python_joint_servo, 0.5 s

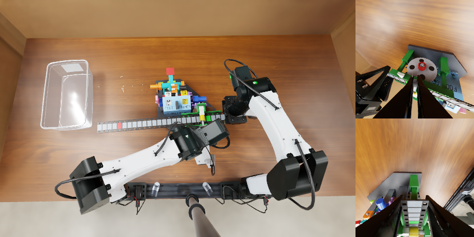R joints 10 91 75 -73 -8 97, 271 -171 145, -2 15 -99, -100 -7 1, 44. L joints -63 92 73 -44 -14 112, 206 -78 161, 39 -29 -87, -7 94 -34, 9. Camera 29 18 894, 30 0 -95, -1 -100 -1
right.servo_j([0.171, 1.594, 1.313, -1.274, -0.145, 1.686])
right.gripper.move(0.044)
left.servo_j([-1.093, 1.605, 1.271, -0.770, -0.240, 1.953])
left.gripper.move(0.009)

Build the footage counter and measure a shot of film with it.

right.gripper.move(0.000)
left.servo_j([-1.104, 1.588, 1.251, -0.746, -0.268, 1.956])
left.gripper.move(0.006)
